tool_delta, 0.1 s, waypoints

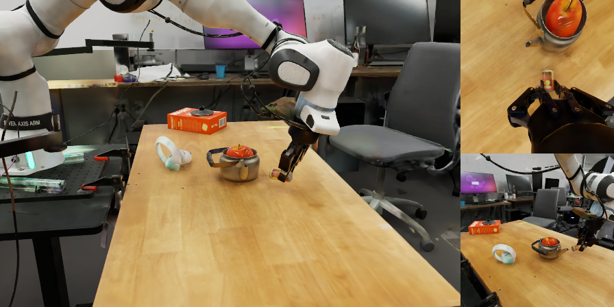R 141 389 964, -30 94 19, 51 -1 86, 26. Camera 435, 0 33 95, 100 0 0

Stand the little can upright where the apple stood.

R519494486501503502474
